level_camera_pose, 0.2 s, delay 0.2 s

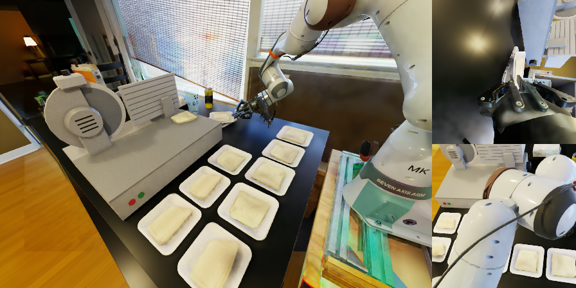R 94 427 859, -87 48 -3, -48 -87 3, 17. Camera 473, -2 59 80, 100 4 0
R523607465413548497452413503017

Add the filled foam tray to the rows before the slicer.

R520609465414550498450414502016
